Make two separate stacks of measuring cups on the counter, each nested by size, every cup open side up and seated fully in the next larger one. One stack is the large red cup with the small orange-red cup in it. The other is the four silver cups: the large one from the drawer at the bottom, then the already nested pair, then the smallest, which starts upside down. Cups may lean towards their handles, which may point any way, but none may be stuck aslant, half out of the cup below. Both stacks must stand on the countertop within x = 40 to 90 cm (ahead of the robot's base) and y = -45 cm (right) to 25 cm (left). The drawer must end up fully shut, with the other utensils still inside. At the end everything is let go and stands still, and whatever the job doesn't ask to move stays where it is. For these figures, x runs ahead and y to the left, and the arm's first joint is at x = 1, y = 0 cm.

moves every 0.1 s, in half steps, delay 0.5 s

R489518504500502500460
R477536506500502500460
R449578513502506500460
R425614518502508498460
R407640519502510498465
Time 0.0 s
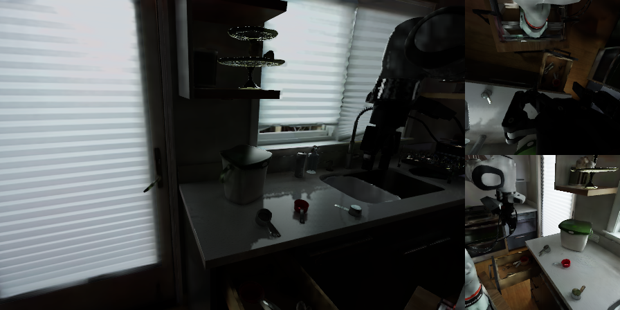C517 R590552379488598487418483445088e660504288

R401652518500512498475
R399654519500512498486
R401652520500512498500
R400650522500512500500
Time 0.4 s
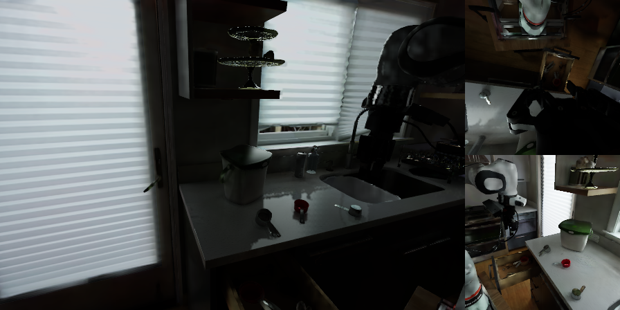C517 R587558381488599488418483445059e659503289

R398650521500512500500
R398650523500514500500
R398652523500514498500
R396652523498514498500
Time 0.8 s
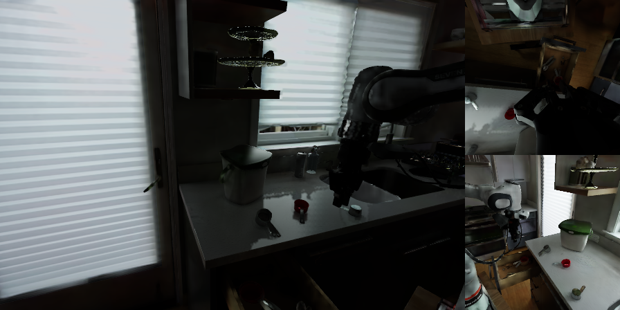C517 R573580384488599490416485449029e653497296

R394654522498512498500
R389654526498512500500
R387654527498512500500
R389652528498512500500
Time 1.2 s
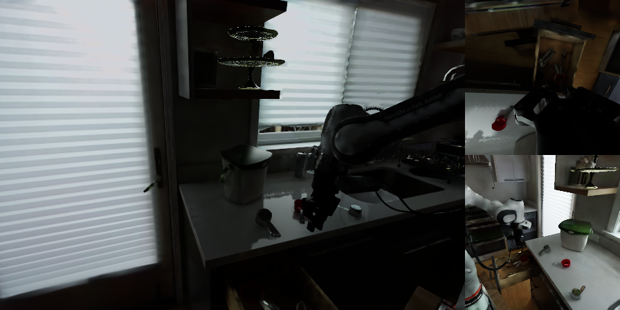C517 R559602388488599493413486453030e641490310

R395652527498512500500
R410640525498510500500
R424630522498508500500
R446600518
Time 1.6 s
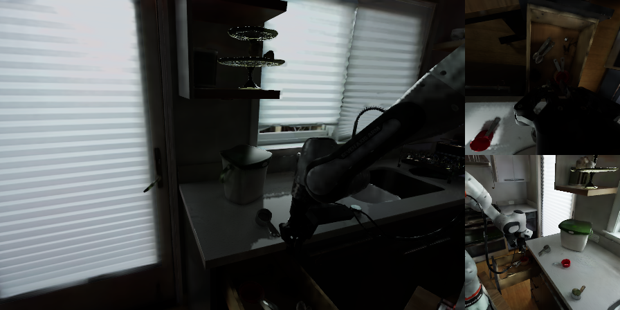C517 R547624391489599495411488457030e623488330

R464570516
R477538514
R485514513
R490500510
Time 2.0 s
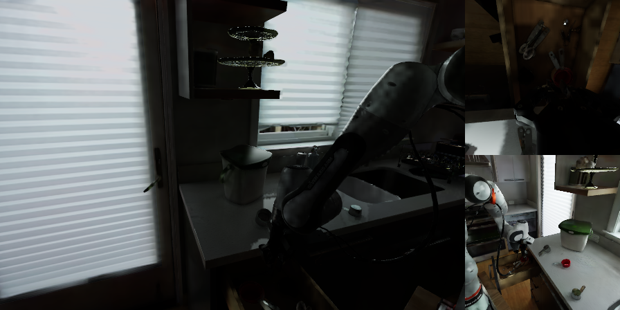C517 R534645393489599495408488462030e604494350

R492494509
R495494507
R495494507
R495496505
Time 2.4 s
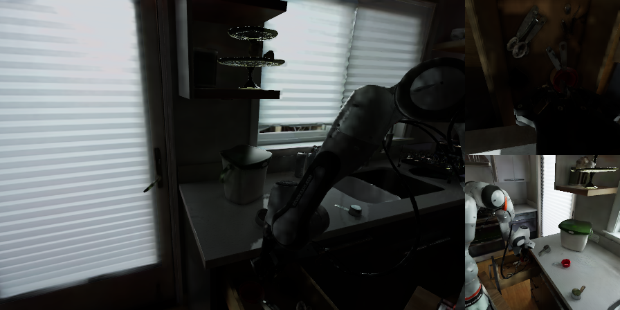C517 R530656394489599494408487463030e595501359

R497496504
hold
hold
hold
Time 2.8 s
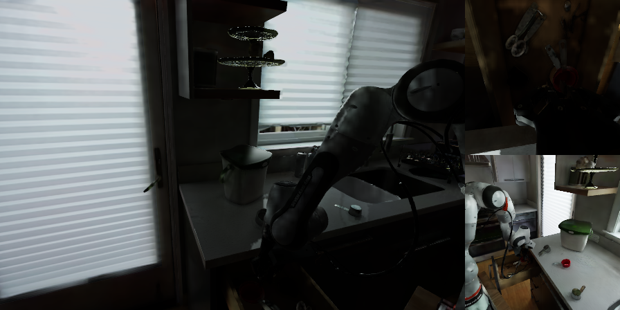C517 R529657395488599494408487463030e594502359

hold
hold
hold
R500508498
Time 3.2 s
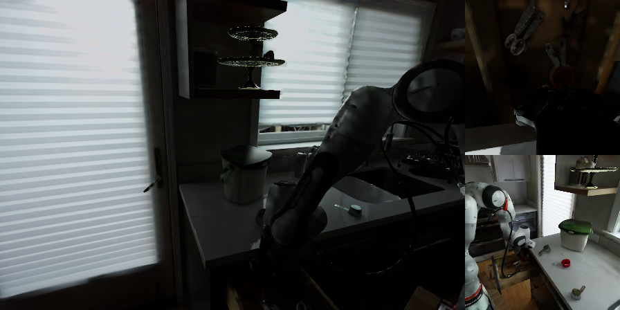C517 R529656395489599495408488464030e594502359

R498518498
R496536497
R496554497
R494566497
R492568498
R490558500
R489544502
R491530504
R493518505
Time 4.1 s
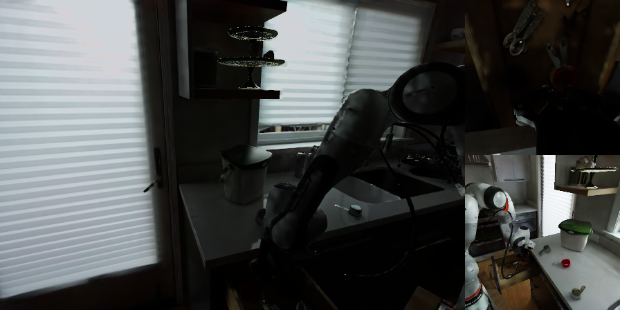C517 R529659395488599496408488463030e592503360

R495512503
R496510501
R498510502
R498510500
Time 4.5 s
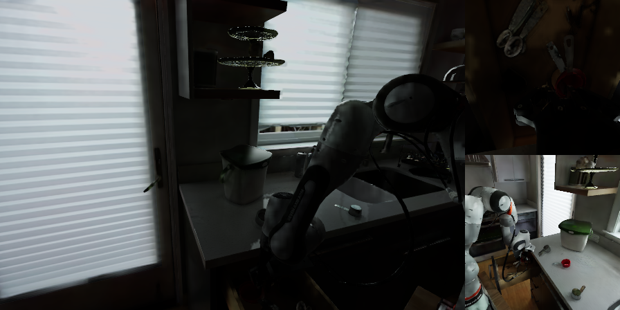C517 R528666394489599495408488463030e589508364

R498510500
R498508500
R498504502
hold
hold
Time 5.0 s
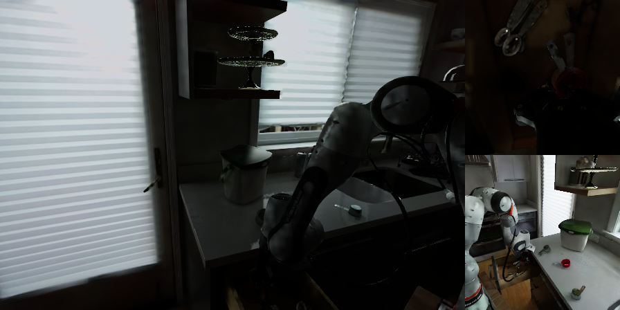C517 R528667395489599495408488463030e588509364

hold
hold
hold
R502500498500500498470
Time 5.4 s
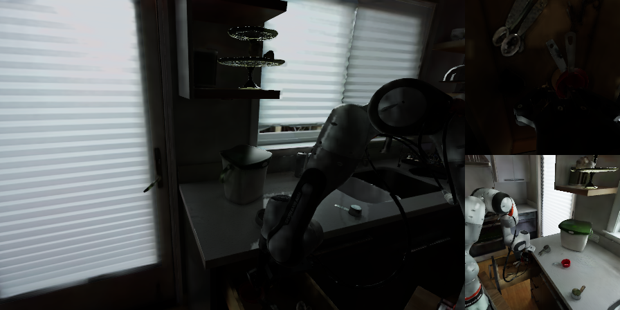C517 R527668395489599495408488464030e587510365

R502500498500500498470
R500498498500500500473
R500498498500500500483
R502486498500502500493
R502476498500502500495
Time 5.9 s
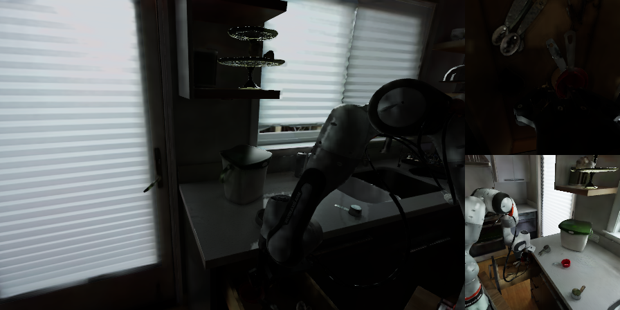C517 R527668395489599495408488464028e587510365

R502448498500500500495
R502422498500500500495
R513396496500502500495
R524380492498504498495
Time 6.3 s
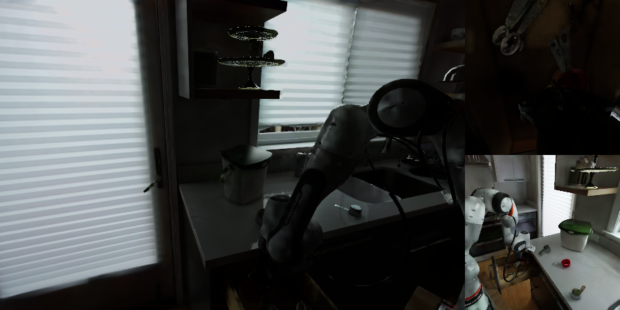C517 R527668395489599495408488463005e587510365

R559374489498512498495
R590376489498518498495
R630388490498528500495
R657398489496536499495
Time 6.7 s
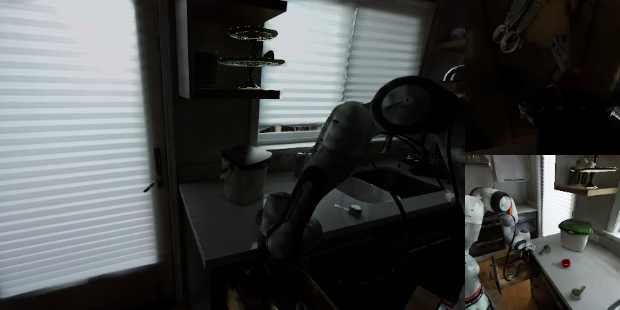C517 R526664396488599496408487463005e589507363

R679408490498540500495
R687414489498544500495
R688418497498546502495
R684418505498548502495
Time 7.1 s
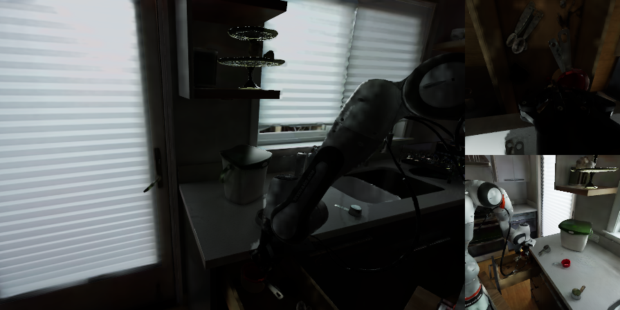C517 R530650397488599497406488468005e598498355

R674418527499548504495
R664420546499548504495
R649424571502546502495
R635428591500544502495
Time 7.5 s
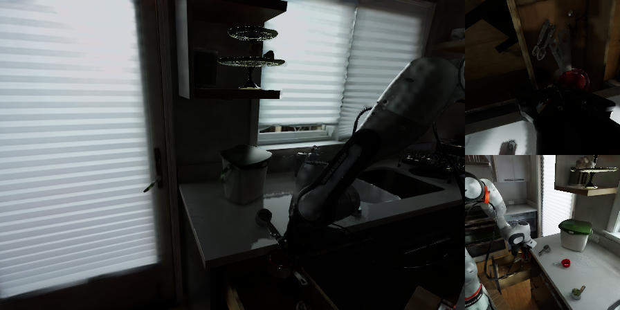C517 R553639400489599499401489488005e614490343

R615434612500540500495
R598440629498538500495
R584444644498536500495
R577452653496534499495
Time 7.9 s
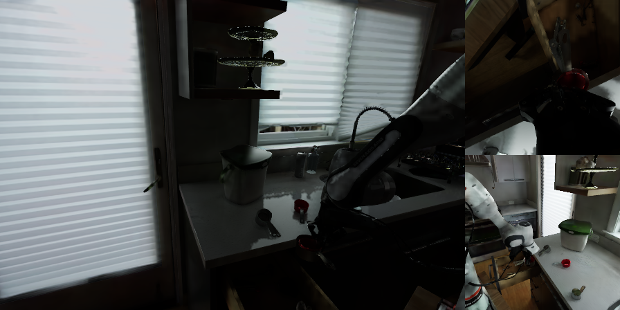C517 R578629407488599501402488513005e628487330

R575460659494534499495
R575466663494534499495
R573478663494532499495
R570488658492532498495
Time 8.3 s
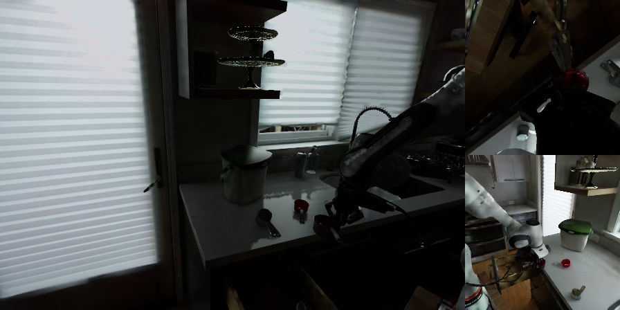C517 R596620423487599506407486533005e631487328

R553526628492524498495
R538560601494518501495
R517586562493512503495
R503598537495506503495
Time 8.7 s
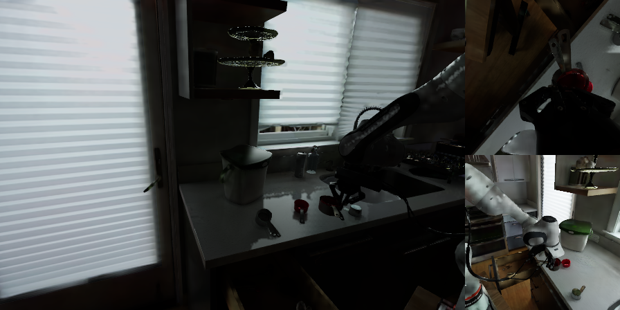C517 R608612445488599509414485549005e629487338

R495582526
R492564519
R489538516
R489520514503498507495
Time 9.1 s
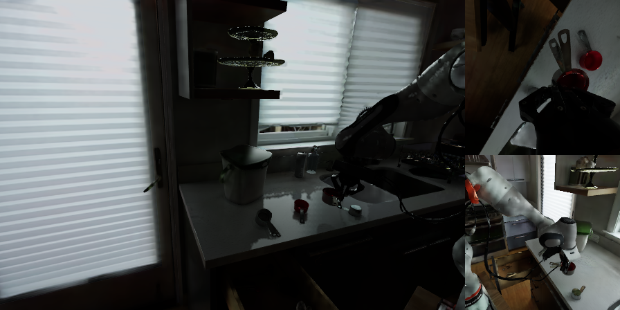C517 R617615462491599509421488560005e627491353

R489508514503496507495
R490502512503496507495
R490502510503496505495
R490502508503496505495
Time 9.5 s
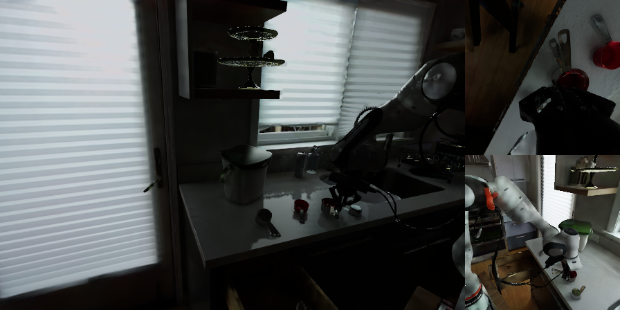C517 R619627464492600506423490563005e624495363

R490502508503496505495
R493502507
R497502506
hold
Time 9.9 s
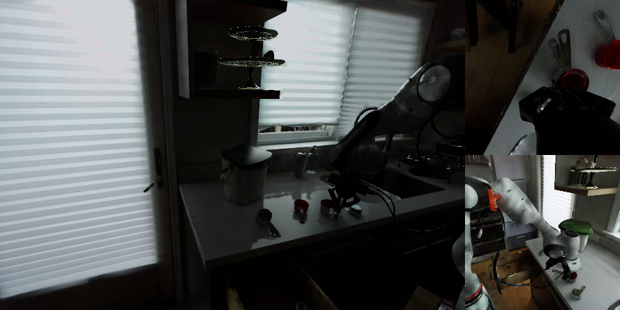C517 R618629465492599507423490563005e623496364

hold
hold
hold
hold
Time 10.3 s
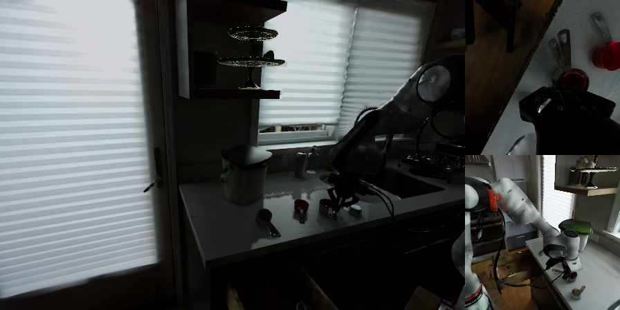C517 R617629466490599508422488562005e623496365

R500502498500500500519
R500502498500500500519
R500502498500500500518
R500500498500500500508
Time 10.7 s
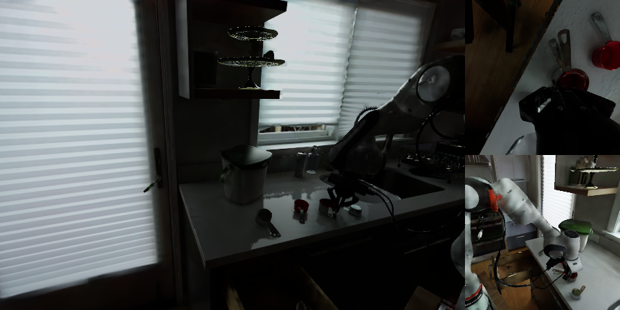C517 R617629466490599508422487561005e624496365

R502484498
R503470496
R505442493
R509416487
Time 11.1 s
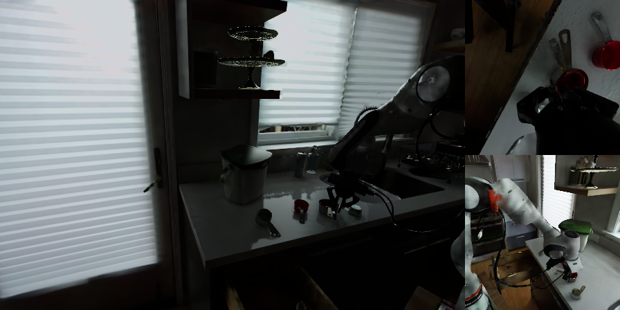C517 R617629466490599508422487561020e623496365

R496416491487500495500
R482424497477500492500
R468454510468502486500
R457484522463502481500
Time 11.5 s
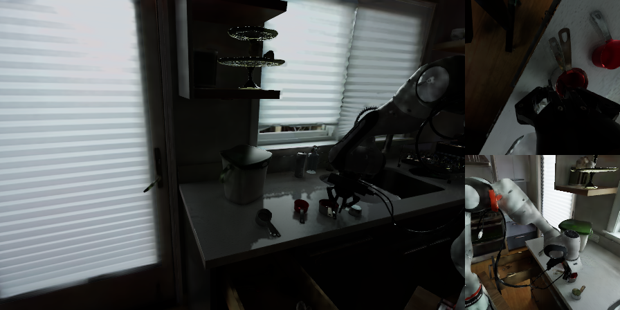C517 R617629467490599509422487561024e624496365

R465524522471502482500
R480554521479504484500
R500566512486504487500
R510562502490504488500
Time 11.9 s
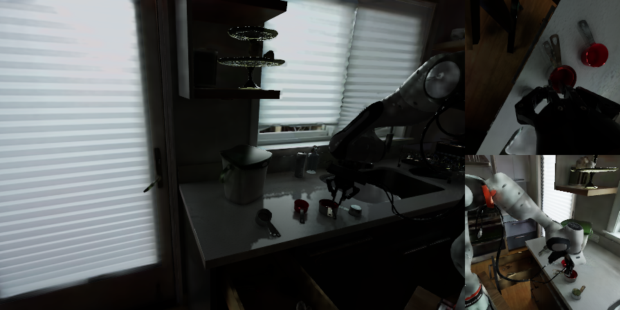C517 R615619468490599504421489561024e624495362

R512542500494504491500
R510522502498504491500
R507506503499504494500
R507498503501504494500
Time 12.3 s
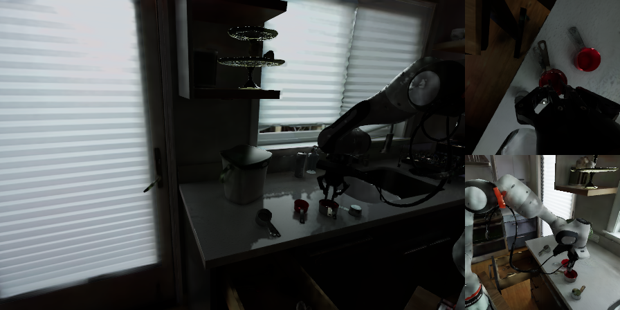C517 R609621471493600493420499561024e621498369

R507494503501504494500
R507494503501504494500
R508494502499504494500
R508496502499504494500
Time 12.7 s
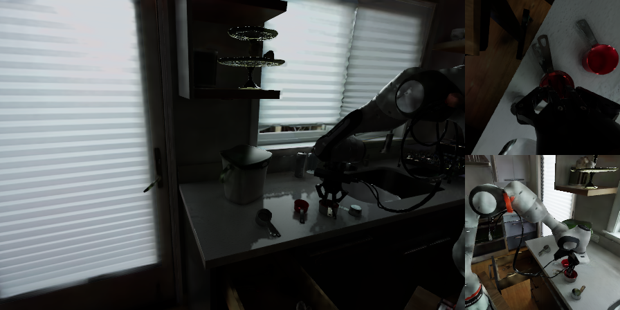C517 R609629470495599489421503561024e619502374

R508496500499504494500
R507498497
R505498497
R501498496
R501498496
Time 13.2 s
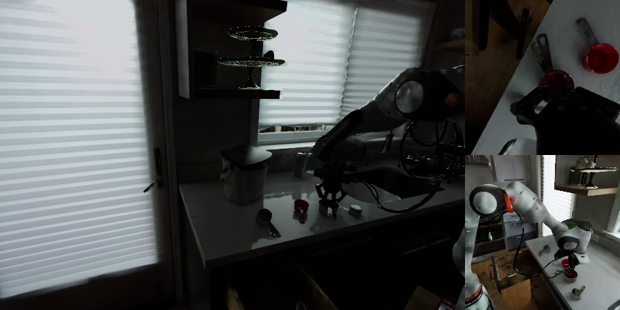C517 R609629471495599490421503561024e619502374

R501498496
hold
hold
hold
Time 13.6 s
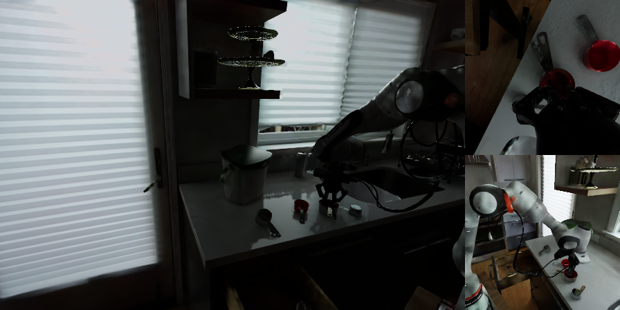C517 R610629471497599490422504562024e619502374

hold
hold
hold
R498500500500498500533
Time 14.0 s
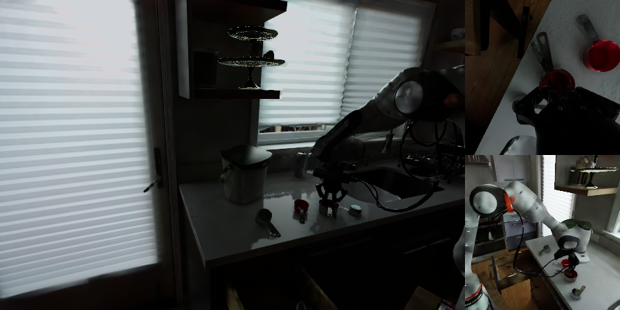C517 R610628471498599490422505562024e619502374

R498500500500498500533
R498500500500498500530
R500500500500500500520
R500488500500500500517
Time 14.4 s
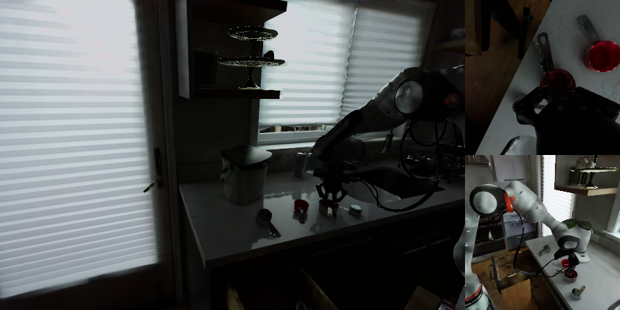C517 R610628471498599489422505562024e619502374

R500476500500500500517
R500450500500500500517
R500426498502500500517
R487410495502498500517
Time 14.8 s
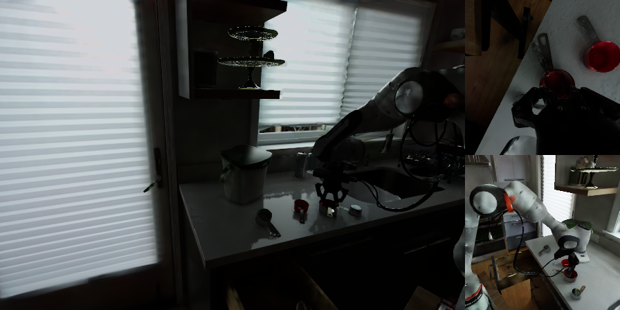C517 R610628471498599489422505562040e619502374

R471402492504496501517
R429426486506492499517
R394452482509486496517
R358484475511482494517
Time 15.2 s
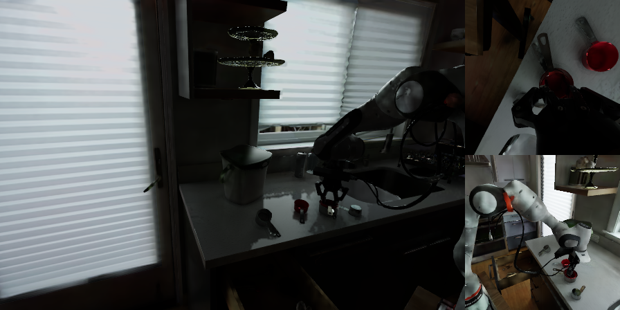C517 R610626471498599489422506562040e619501373

R338508473513480494517
R333522476515478495517
R337530481517478495517
R352544486515480495517
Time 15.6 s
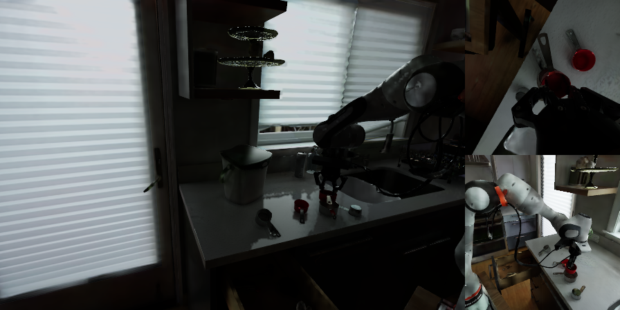C517 R605613472499600491419505559040e619498368

R363556490515482497517
R410574501512488500517
R449586511508494502517
R482578517506498501517
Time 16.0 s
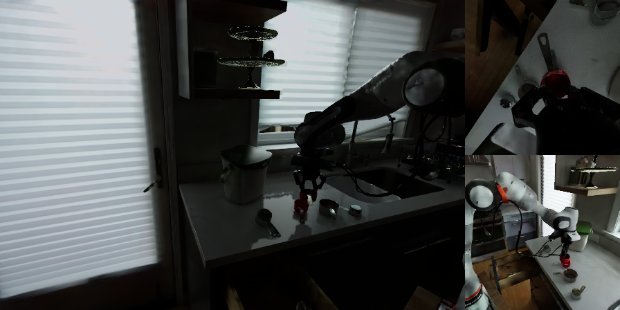C517 R581612468504600495413505549040e613498366

R497568518506500503517
R497546516506502503517
R495530513506502503517
R496516511504502503517
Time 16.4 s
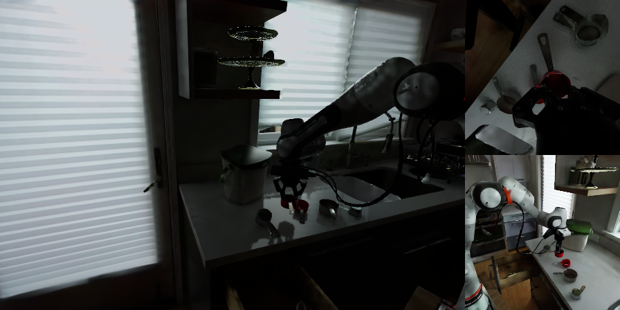C517 R562619464507600501409506541040e607500367

R496508511503502505517
R496506511505502505517
R496504511505502505517
R496506511503502505517
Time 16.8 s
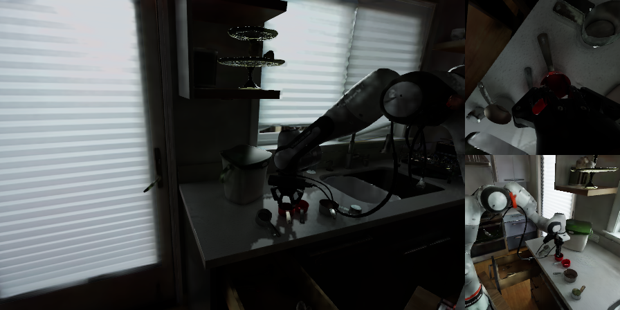C517 R561629465507600502409506540040e604504371

R496506509503502505517
R497506507504502503517
R495506503502500502517
R494504499500500502517
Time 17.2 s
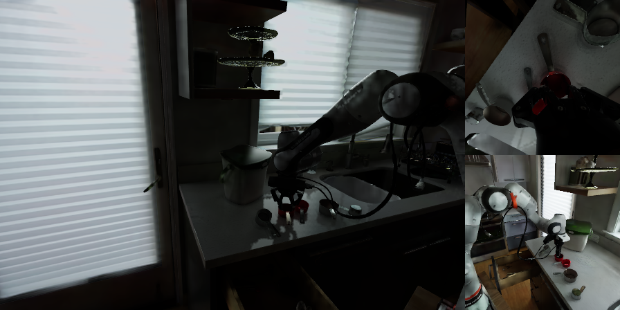C517 R561630465507600502409506540040e604504371

R495504495500500502517
R497504495500500502517
R499504496500500500517
R499504496500500500517
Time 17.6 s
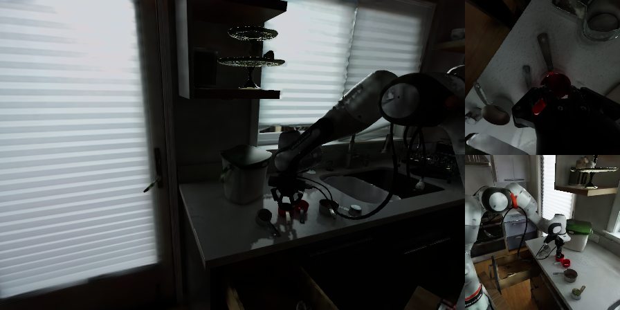C517 R561630466506600503409505541040e604504371

R501504496500500500517
R501504496500500500517
R501504494500500500517
R501504494500500500517
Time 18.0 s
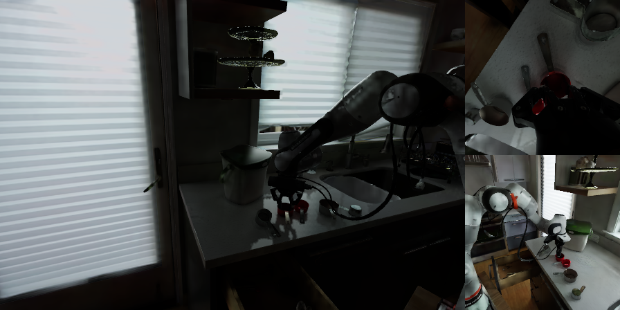C517 R560630467506600504409504541040e604505372

R501504494500500500517
R501494496498500500483
R502486498498500500483
R500486498498500500483
R502486498
R502484500498500500490
R502484500
R502484502
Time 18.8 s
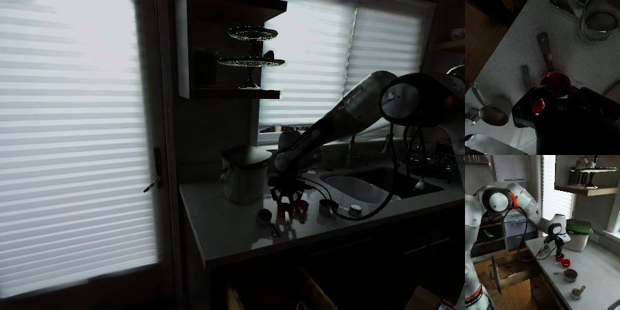C517 R560630467505600504409503541041e604505372

R500500500
hold
hold
hold
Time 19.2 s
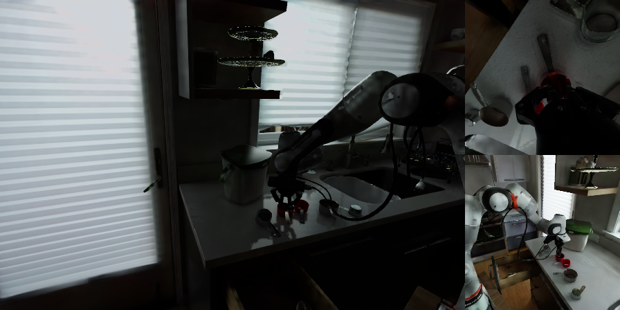C517 R560630466505600504409503541024e604504371

R500488500
R500476500
R504448503502502500500
R509420504502504500500
R550402516509524504500
R590396528517544507500
R618426531523554508500
R627460526525556509500
R590496511519538506500
R551518500512522502500
R520516494508510502500
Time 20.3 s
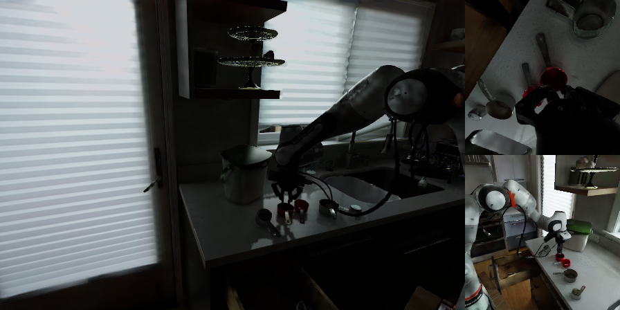C517 R562622469504600507411501546024e606502369

R505504495506504499500
R502496500
R502492502
R502490502
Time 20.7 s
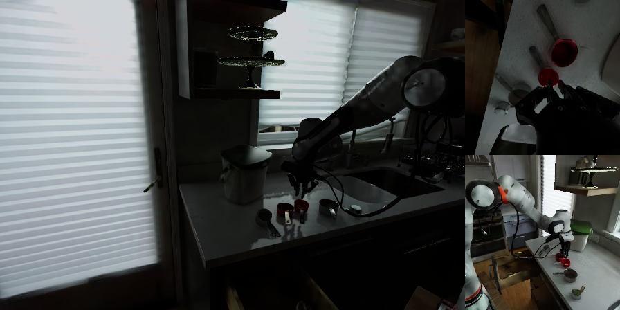C517 R578617474503599515426492567024e612498365

R502490502
R502492500
R502492498
R505494497
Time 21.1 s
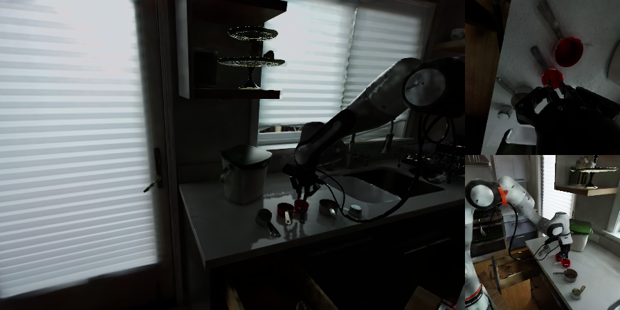C517 R579619473503599516429491569024e612498365

R505496497
R502498498
hold
hold
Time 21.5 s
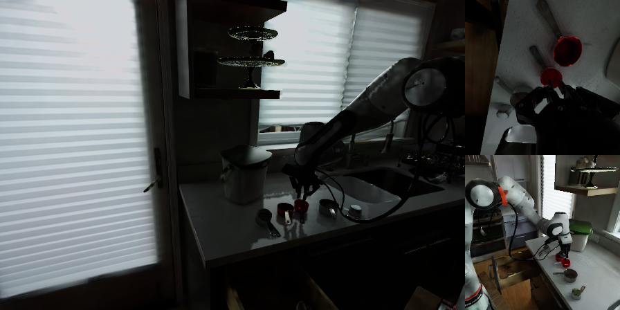C517 R579619474503598517428490569024e612497364

hold
hold
R500510502500500500491
R501520504500500500491
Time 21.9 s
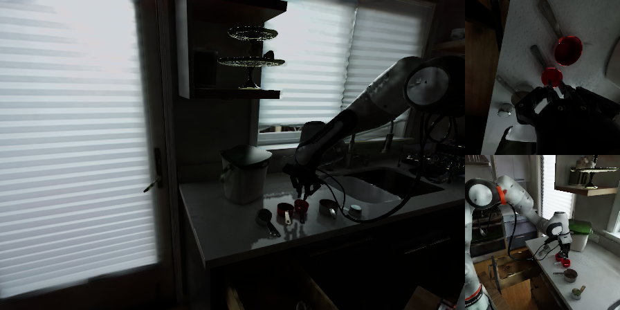C517 R580618473504598518428490569024e612497363

R503538507500498500493
R502554509
R504564513
R503566515
R503556517
R501544516
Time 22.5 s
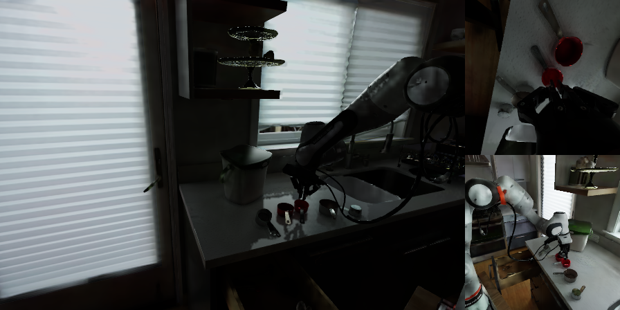C517 R580619473504598518428490569014e612497364

R499528516
R499518514
R499512514
R499510514
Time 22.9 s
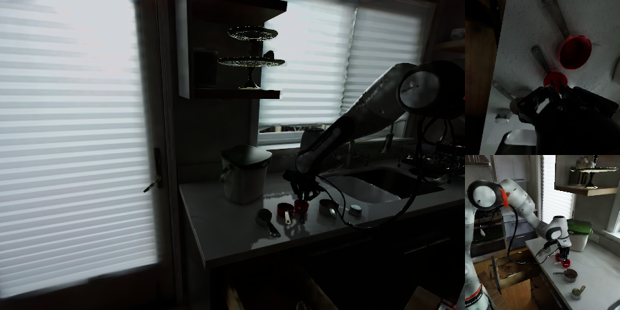C517 R580626473504598518428490568015e611499366

R499510514
R499510514
R497510514
R497508514
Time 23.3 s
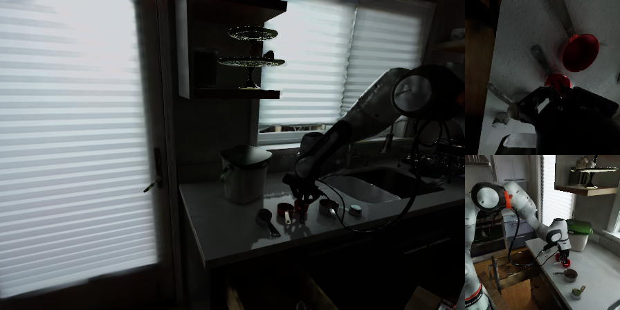C517 R580629473504598518428490568015e610500368

R496506509
R495502505
R494500501
R494498497
R497498495
R501498496
